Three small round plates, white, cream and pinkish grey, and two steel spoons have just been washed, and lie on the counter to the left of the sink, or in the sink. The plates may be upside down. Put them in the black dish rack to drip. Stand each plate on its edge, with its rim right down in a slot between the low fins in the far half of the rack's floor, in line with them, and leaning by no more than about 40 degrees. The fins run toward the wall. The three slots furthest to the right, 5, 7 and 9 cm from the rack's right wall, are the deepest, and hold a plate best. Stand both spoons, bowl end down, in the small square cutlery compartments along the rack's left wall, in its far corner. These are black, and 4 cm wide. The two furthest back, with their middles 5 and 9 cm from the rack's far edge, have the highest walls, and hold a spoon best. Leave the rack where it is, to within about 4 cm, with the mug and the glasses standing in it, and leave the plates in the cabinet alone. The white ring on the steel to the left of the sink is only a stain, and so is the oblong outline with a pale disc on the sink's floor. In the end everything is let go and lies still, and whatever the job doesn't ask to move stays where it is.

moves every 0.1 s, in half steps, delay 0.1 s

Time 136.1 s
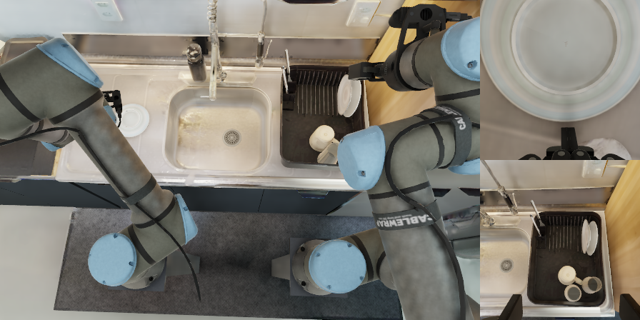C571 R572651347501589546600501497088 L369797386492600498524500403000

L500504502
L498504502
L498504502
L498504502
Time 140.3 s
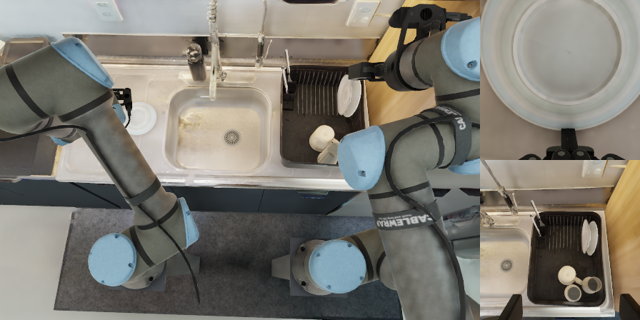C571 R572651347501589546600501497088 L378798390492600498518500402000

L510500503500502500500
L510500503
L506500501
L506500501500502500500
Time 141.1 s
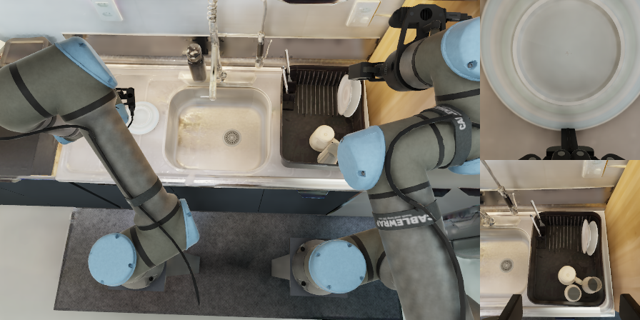C571 R572651347501589546600501497088 L380798391491600499516500401000

L506500499
L504500502
L506500501
L506500503
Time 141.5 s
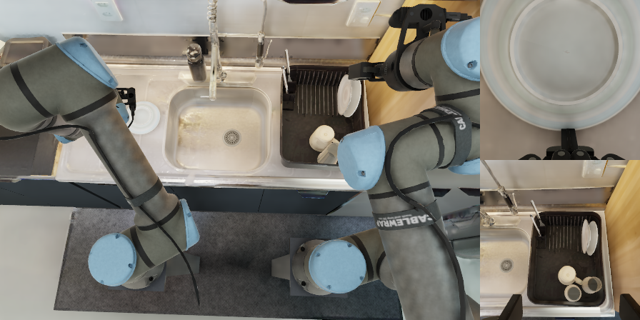C571 R572651347501589546600501497088 L381798391492600498515499401000

L506500503500502500500
L504500502
L504500502
L504500502
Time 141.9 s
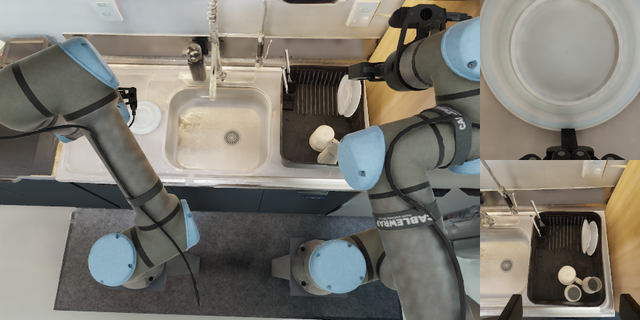C571 R572651347501589546600501497088 L382798392492600498515499401000

L506500501
L506500501
hold
hold
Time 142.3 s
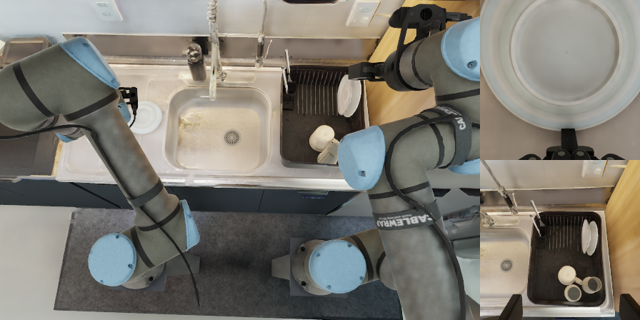C571 R572651347501589546600501497088 L383798392492600498515499401000

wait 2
L498500500
L496500500
L494500499
L494500499
hold
L498502500
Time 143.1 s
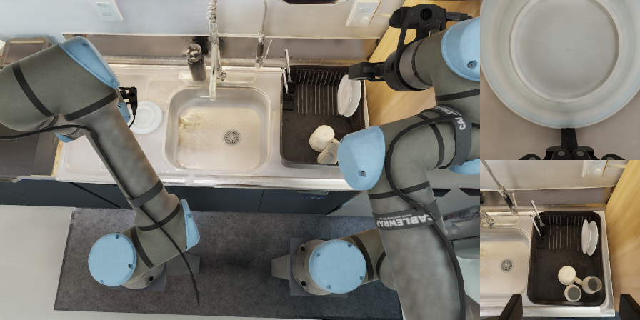C571 R572651347501589546600501497088 L382798392492600498514499401000

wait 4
L504500502502502500500
L506500501
L510502501
L510500501498502500500
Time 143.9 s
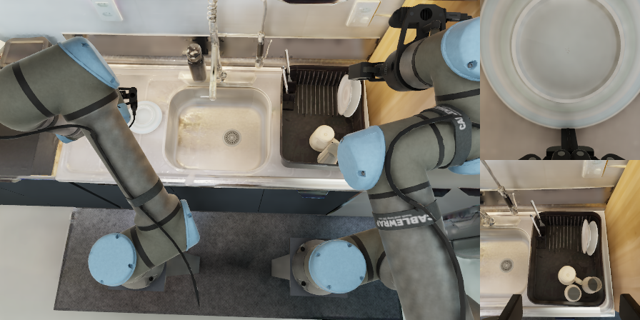C571 R572651347501589546600501497088 L383798392492600499514500401000

L512500501
L510500501
L510500503500502500500
L510500503
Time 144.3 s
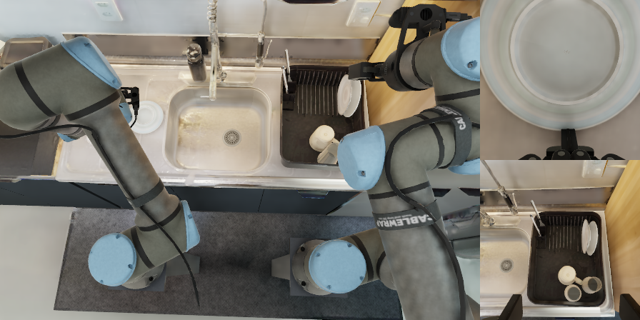C571 R572651347501589546600501497088 L384798392492600498513499401000

L510500503
L510500503500502500500
L510500503
L510500503500504500500
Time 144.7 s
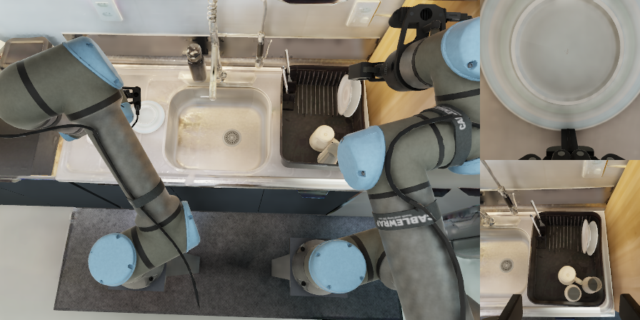C571 R572651347501589546600501497088 L386798393492600498512499401000

L510500503
L512500503
L514502502
L512502501500502500500
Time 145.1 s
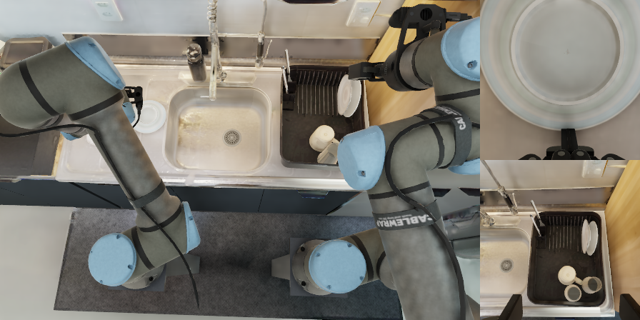C571 R572651347501589546600501497088 L387798394491600499510500401000

L510500501
L510500501
L512500501500502500500
L512500501
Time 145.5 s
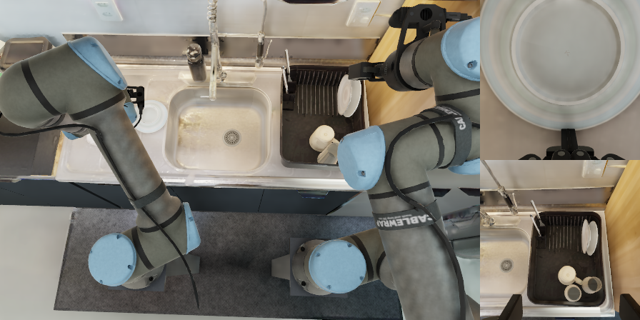C571 R572651347501589546600501497088 L389798394491600499510500400000

L512500501500504500500
L510500501
L512500501
L512500501
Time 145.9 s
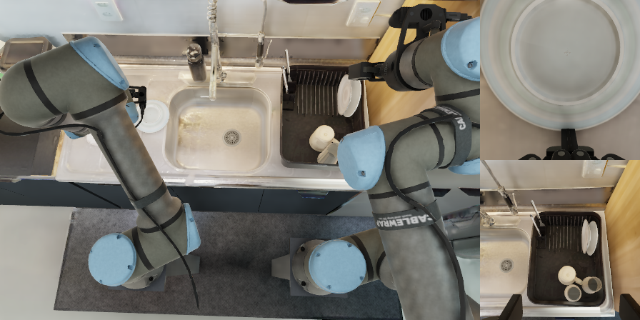C571 R572651347501589546600501497088 L390798395491600499508500400000

L512500501500502500500
L510500501
L510500501
L512500501498502500500
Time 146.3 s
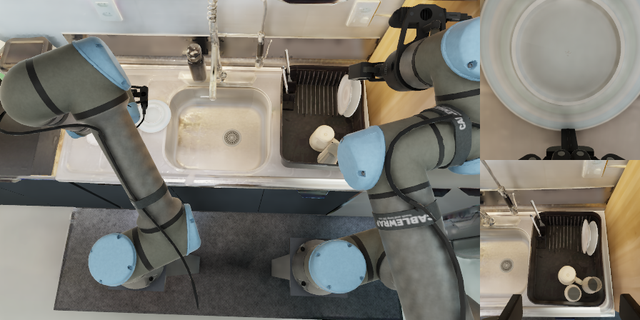C571 R572651347501589546600501497088 L392798395491600500507500400000

L512500501
L510500501
L510500501500502500500
L510500503
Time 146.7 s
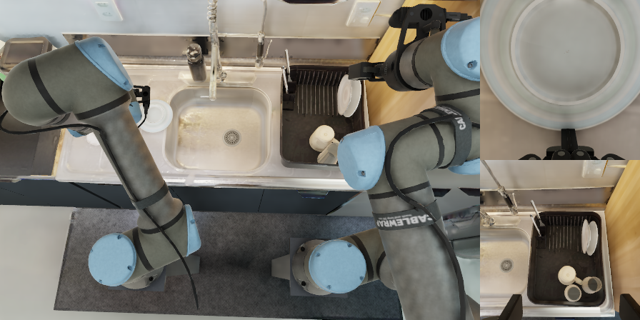C571 R572651347501589546600501497088 L393798395491600499506499400000

L510500503
L510500501500502500500
L512500501
L512500501500504500500
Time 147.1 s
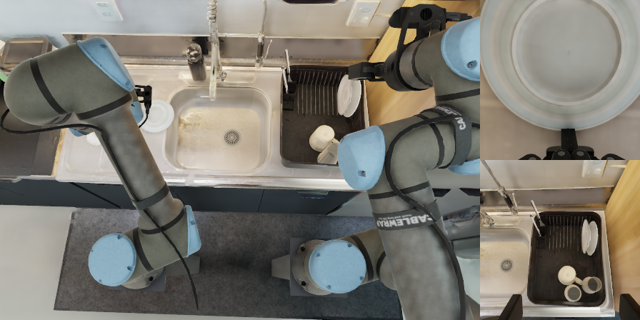C571 R572651347501589546600501497088 L395798396491600499505500400000

L508502499
L504502498
hold
hold
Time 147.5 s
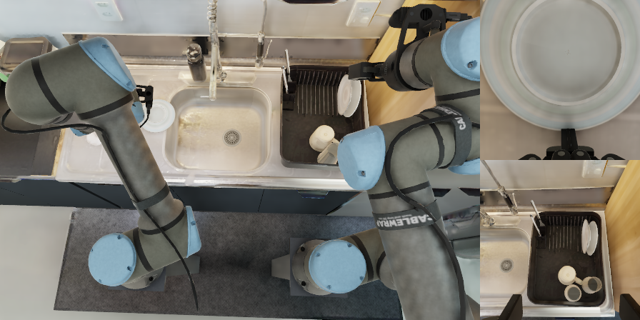C571 R572651347501589546600501497088 L396798396491600499504500400000

L498498498
L494496499
L492484499
L490472501
L494476501
L498478500
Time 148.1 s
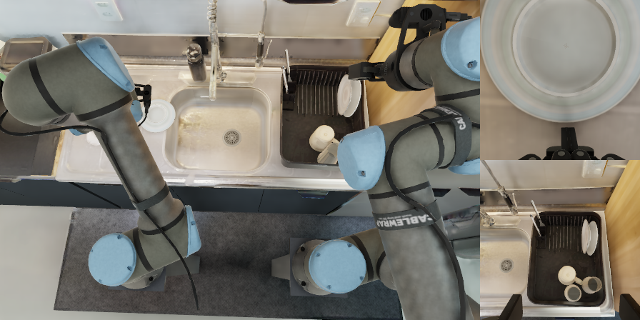C571 R572651347501589546600501497088 L395796396491600499503499400000

L504474500
L504464502
L506464501
L506466501
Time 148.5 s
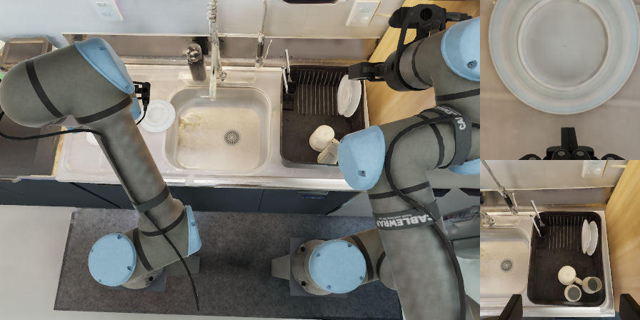C571 R572651347501589546600501497088 L395791396491600499504499400000

L504476502
L502488502
hold
hold
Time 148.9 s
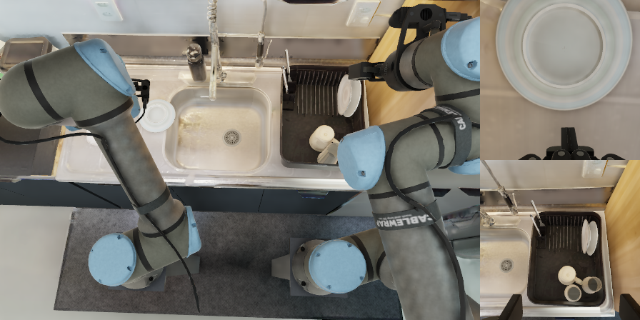C571 R572651347501589546600501497088 L396788396491600499504499400000

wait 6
L504500498500506500500
L508500497500516502500
L511500495498526504500
L515500492498532504500
L519500492499538506500
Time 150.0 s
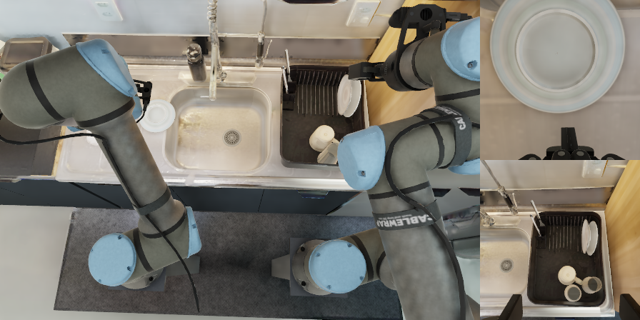C571 R572651347501589546600501497088 L397787395489599500493499400000

L523500489499544508500
L525498489497552510500
L527498487495556511500
L529496487495560511500
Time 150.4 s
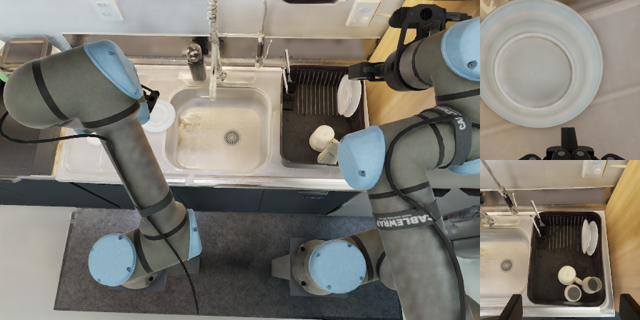C571 R572651347501589546600501497088 L401787393485599503464497407000

L530496484495562513500
L530494482495564513500
L530494480494566515500
L530492480492568515500
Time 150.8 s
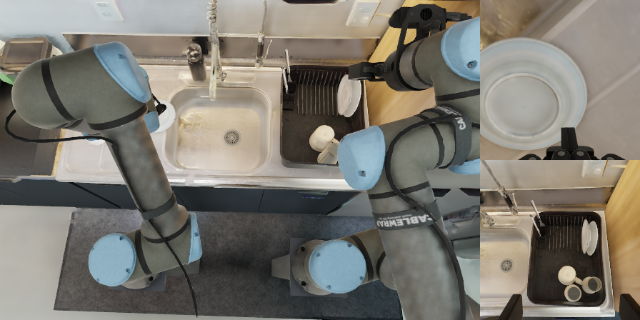C571 R572651347501589546600501497088 L407786391479597507431490429000

L532490480492568517500
L530490480490568517500
L530490478490566519500
L528488479490564519500
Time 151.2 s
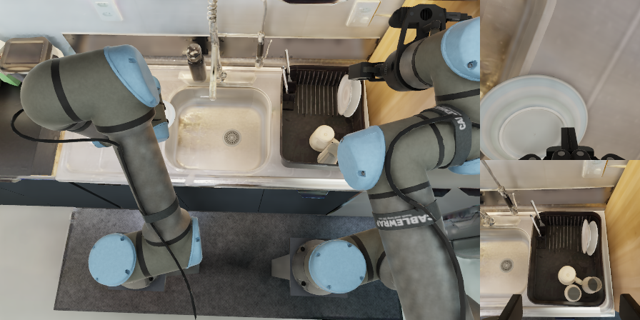C571 R572651347501589546600501497088 L412784387472595512409478465000

L528486479490562519500
L526486481490558517500
L524488481490556517500
L520488482492550517500
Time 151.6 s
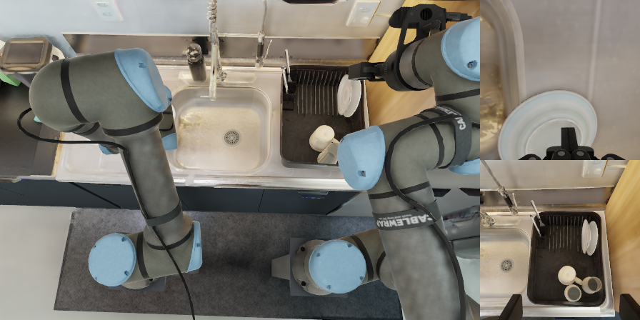C571 R572651347501589546600501497088 L417782384467593518406466504000

L518488482492546517500
L516488484492540515500
L514490486491534513500
L511492489493526509500
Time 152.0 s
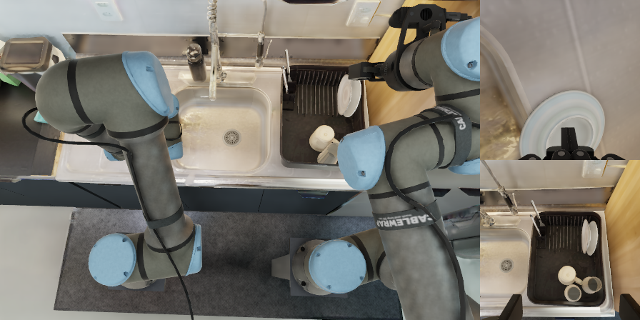C571 R572651347501589546600501497088 L420779381464590523415458532000

L509494491497518506500
L505496495498512504500
L504500498500506502500
hold
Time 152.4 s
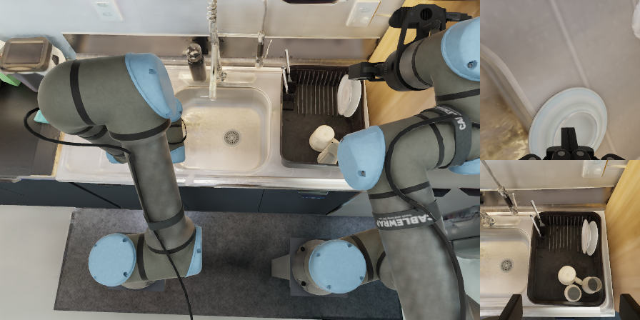C571 R572651347501589546600501497088 L422778380463589526421455542000

L500504496
L500504498
L500504498
hold
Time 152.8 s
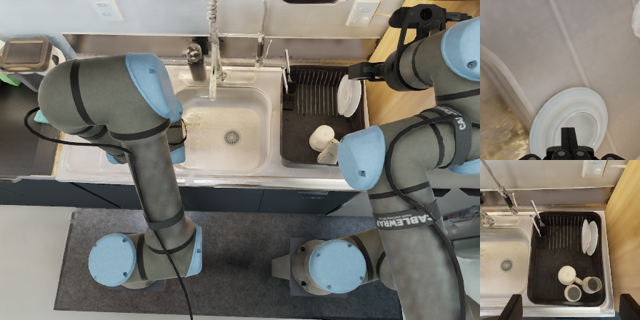C571 R572651347501589546600501497088 L422778379463589526422455543000

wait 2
L500500500498502502500
L500504498493510507500
L502510498486520516500
L506518497481530524500
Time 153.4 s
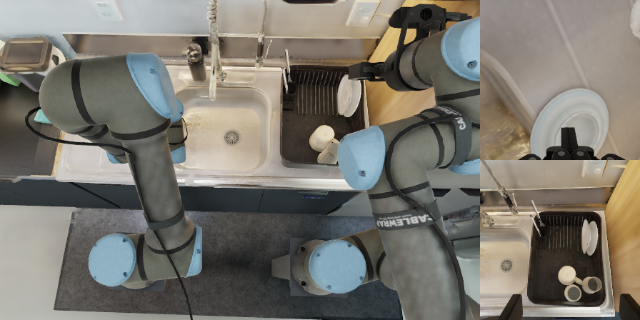C571 R572651347501589546600501497088 L422779379461589525425454547000

L510520497475540531500
L511522495470548536500
L513520494462552541500
L516520496459556545500
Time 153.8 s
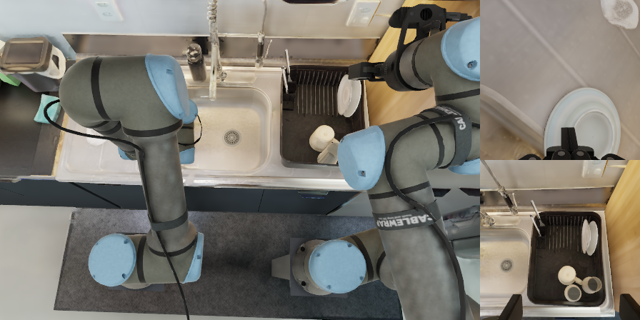C571 R572651347501589546600501497088 L423783378450584522450451572000

L518518498457558547500
L522514497455560548500
L526510499453558550500
L528506501453556550500
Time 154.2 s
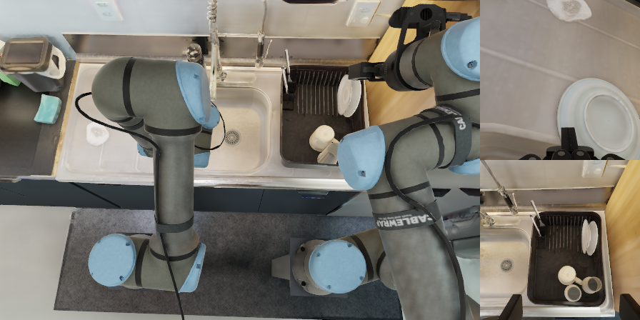C571 R572651347501589546600501497088 L427786378434572522495467594000

L530504500455550548500
L530502500459544543500
L530500500464538538500
L526498501469532532500
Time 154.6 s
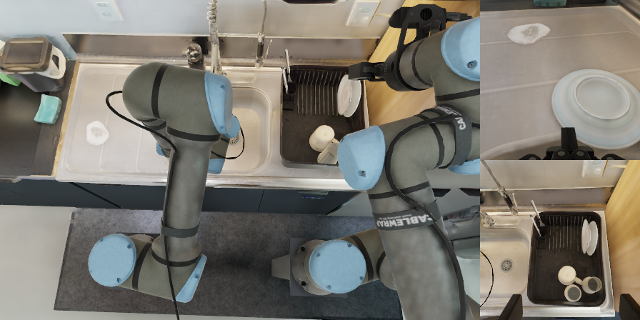C571 R572651347501589546600501497088 L432786378422557526531498595000

L520498502479524525500
L512498501486514514500
L506500499495506507500
hold
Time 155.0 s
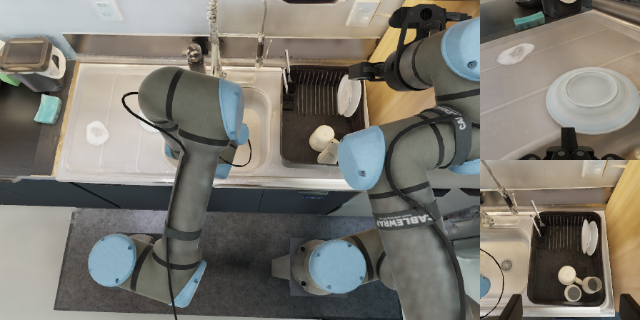C571 R572651347501589546600501497088 L435786378419550530542515589000

hold
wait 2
L502500502496502502500
L501506506485506508500
L501512512466514518500
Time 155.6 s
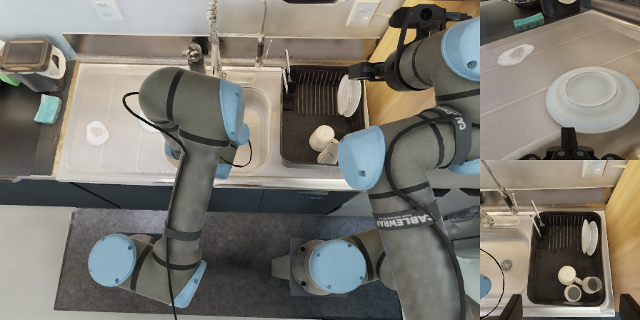C571 R572651347501589546600501497088 L436786378418549530543518588000

L502518516449520528500
L505518522436526536500
L505520526428528539500
L507518529420530542500
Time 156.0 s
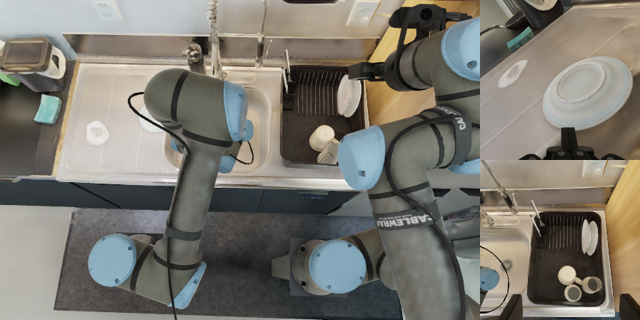C571 R572651347501589546600501497088 L436789382414543526547553571000

L510516531418530542500
L512512533420528540500
L512510531426524537500
L511508527435520532500
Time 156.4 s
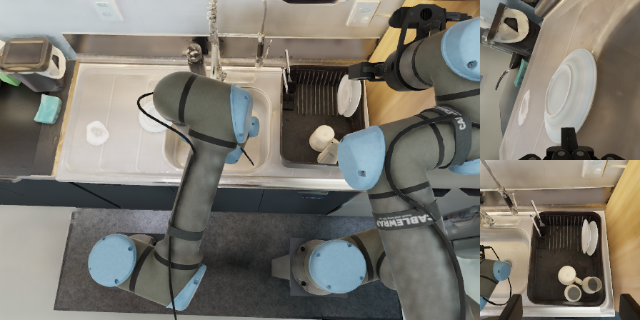C571 R572651347501589546600501497088 L438792388408532523538589525000

L511506521450516524500
L508504513469510514500
L503502506487506506500
hold
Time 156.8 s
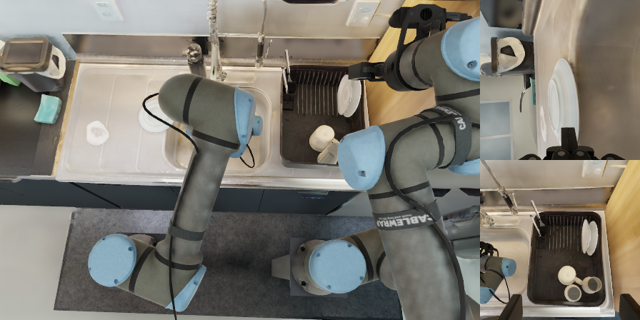C571 R572651347501589546600501497088 L440793391406526523525597495000

hold
hold
hold
hold
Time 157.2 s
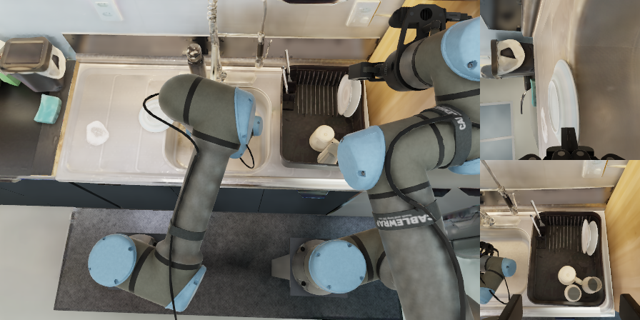C571 R572651347501589546600501497088 L440793392406526524525597494000

hold
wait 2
L494506501500500500524
L486510504500500500524
L482512504500498500523
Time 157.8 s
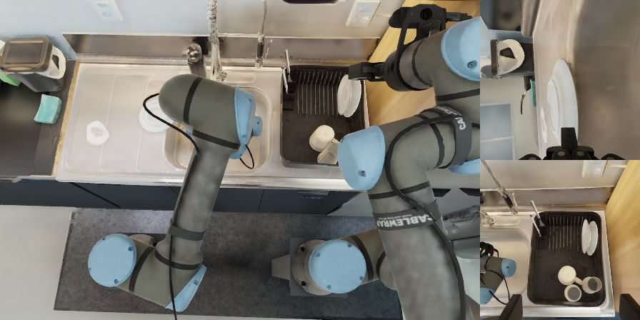C571 R572651347501589546600501497088 L439793391406526524525597494006

L482510504500498500511
L486508504
L486508504
L488508503
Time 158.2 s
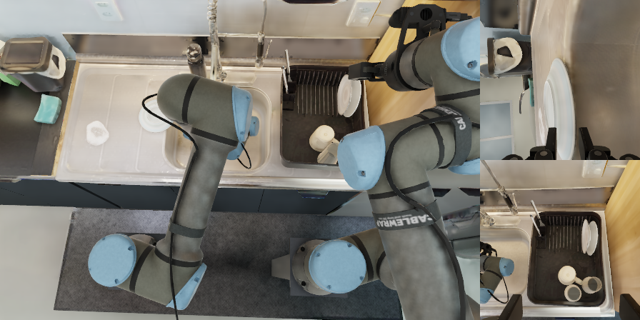C571 R572651347501589546600501497088 L436795392406526523525597494023

L490506503
L490504503
L491502505
L491502505
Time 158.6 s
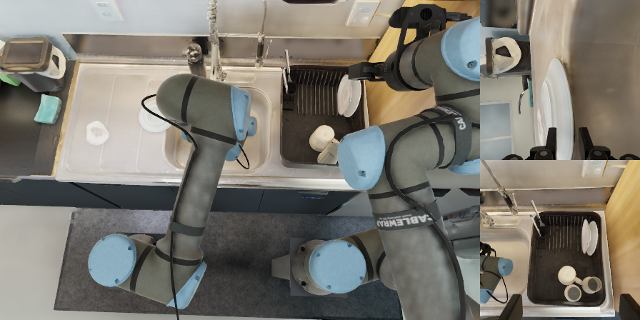C571 R572651347501589546600501497088 L434796392406526523525597494023

L492502503
L494502503
L494502503
L494502503
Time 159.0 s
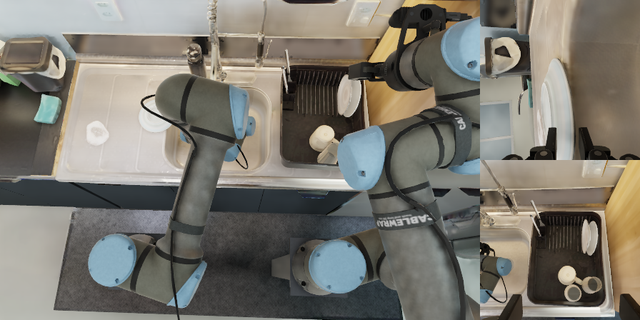C571 R572651347501589546600501497088 L433797393406526523525597494023

L494500503
L494500503
L494500503
L494502503
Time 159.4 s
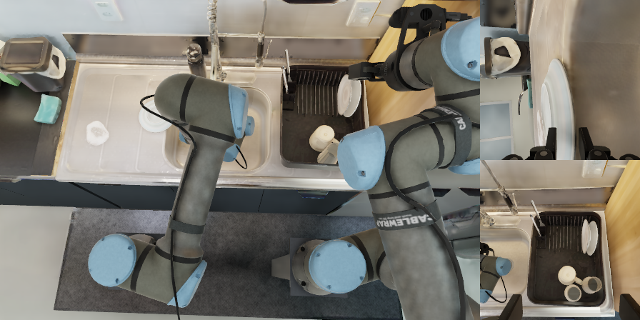C571 R572651347501589546600501497088 L432797393406526523525597494023

L494502503
L494502503
L494500503
L494500503
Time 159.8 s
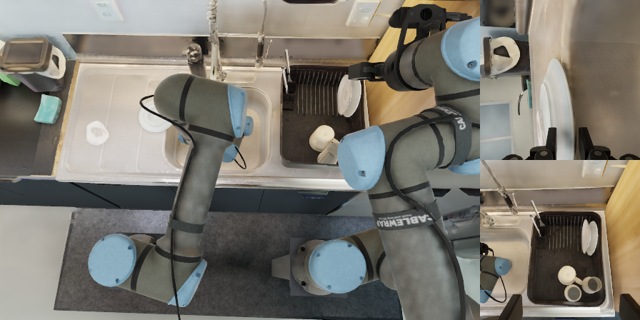C571 R572651347501589546600501497088 L431797393406526523525597494023

L494502503
L496502502
hold
hold
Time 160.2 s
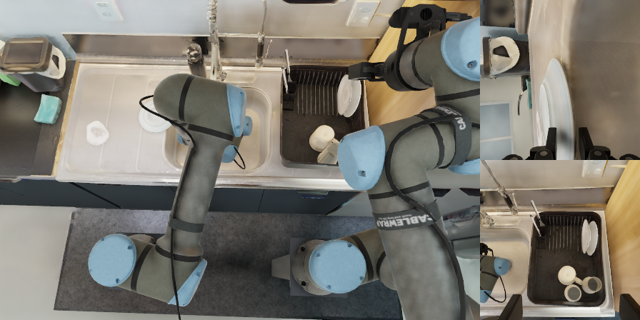C571 R572651347501589546600501497088 L430798393406526523525597494023

hold
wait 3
L500500500500500500476
L500500500500500500476
L500500500500500500476
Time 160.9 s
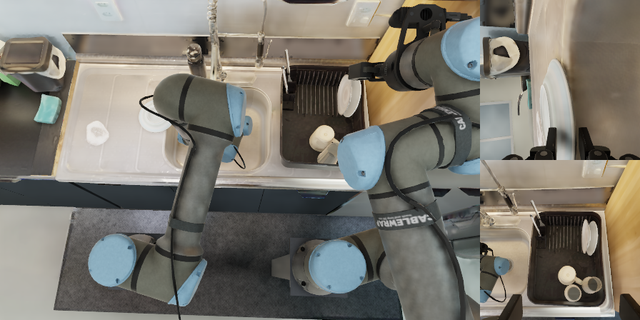C571 R572651347501589546600501497088 L430798394406526523525597494019

L500500500500500500485
L500500500500500500485
L500500500500500500485
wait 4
L500492500
L500484500
L498474500
L496468500
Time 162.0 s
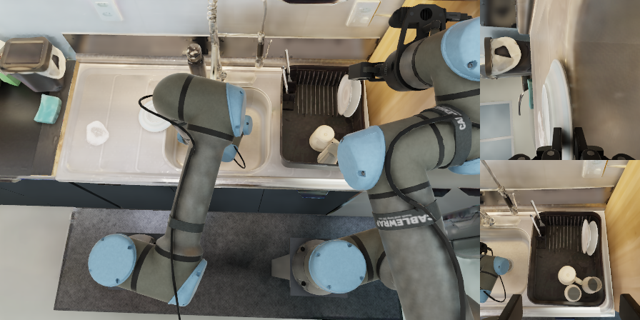C571 R572651347501589546600501497088 L430796394406526523525597494013

L494466501500500504490
L492464503500500504487
L492466503500500504488
L492464501500500502489
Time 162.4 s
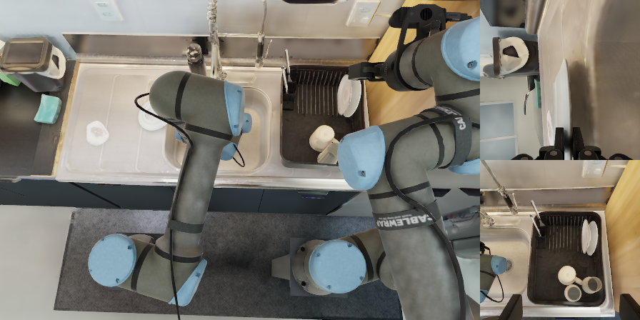C571 R572651347501589546600501497088 L429790394406524523524597494010

L496472500502502502490
L494470501502502502491
L494470503502500504492
L492466501
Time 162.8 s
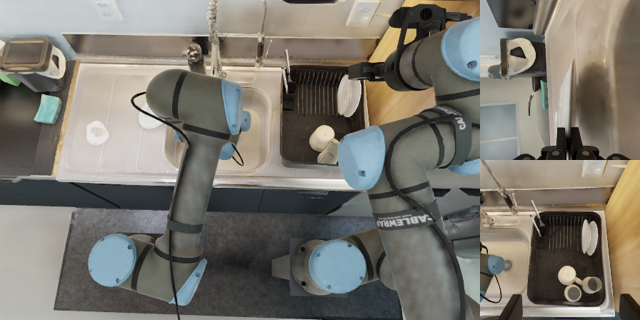C571 R572651347501589546600501497088 L428785394406523524523597494007

L494466503
L494464501500500502493
L494464501
L494470501
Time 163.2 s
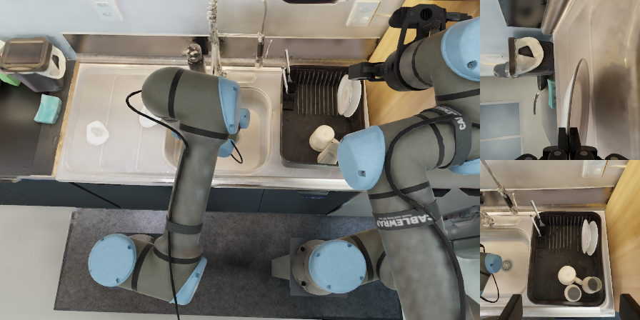C571 R572651347501589546600501497088 L427779394405522523521598495005

L496482500
L498492500
L500496500
hold
